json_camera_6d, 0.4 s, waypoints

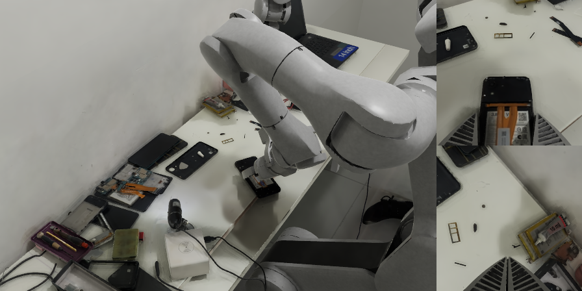R 58 -153 1472, -24 60 76, -19 -80 57, 0. L 110 75 1341, -24 22 94, 92 -25 30, 66. Camera 926, -1 -78 -63
{"right": {"position": [0.058, -0.153, 1.472], "rotation": [-0.953, 0.008, -0.302, -0.187, -0.799, 0.571], "gripper": 0.000}, "left": {"position": [0.110, 0.075, 1.341], "rotation": [-0.298, -0.944, 0.142, 0.923, -0.247, 0.295], "gripper": 0.066}}

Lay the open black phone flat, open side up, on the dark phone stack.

{"right": {"position": [0.058, -0.154, 1.472], "rotation": [-0.953, 0.008, -0.302, -0.188, -0.799, 0.571], "gripper": 0.000}, "left": {"position": [0.111, 0.066, 1.333], "rotation": [-0.271, -0.955, 0.119, 0.923, -0.223, 0.313], "gripper": 0.059}}
